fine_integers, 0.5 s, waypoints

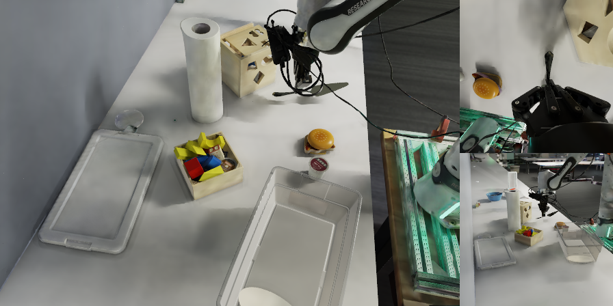R 417 -218 51, -1 0 -100, 28 -96 0, 6. Camera 458 595 725, 12 -61 -78, -98 -20 1
41655,-21832,5097,31087,4447,-134,642

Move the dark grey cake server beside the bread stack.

38967,-20854,5313,28029,14156,-43,15
